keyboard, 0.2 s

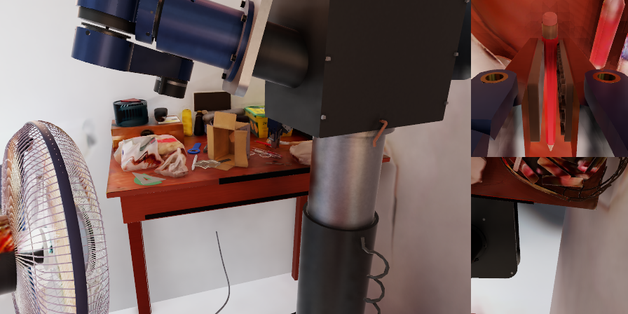R 463 146 1168, -2 100 1, 91 1 40, 75. L 146 365 1184, -2 88 48, -64 36 -68, 7. Camera 405, 0 33 94, 100 0 0

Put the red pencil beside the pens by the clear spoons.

L> a1 f9 w2 x7
